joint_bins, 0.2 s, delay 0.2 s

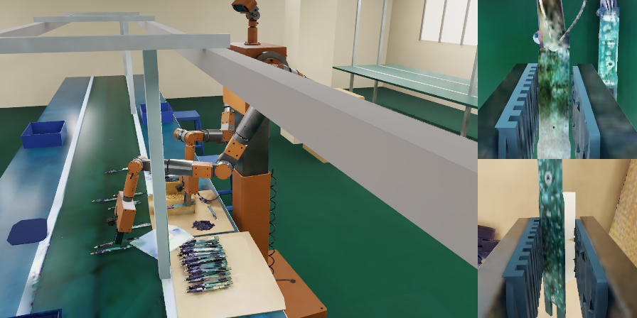R joints 107 -117 -112 -76 -19 98 26, 304 20 81, 9 1 -100, 0 -100 -1, 13. L joints -116 -104 112 -63 9 77 -25, 613 204 68, 29 -1 -96, -1 -100 1, 13. Torso joints 261. Base. Camera 681 1627 878, -34 -88 -34, -93 36 0

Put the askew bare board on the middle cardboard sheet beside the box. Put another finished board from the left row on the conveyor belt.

129 132 125 137 132 119 132 0 124 128 128 149 127 113 125 0 128 128 128 128
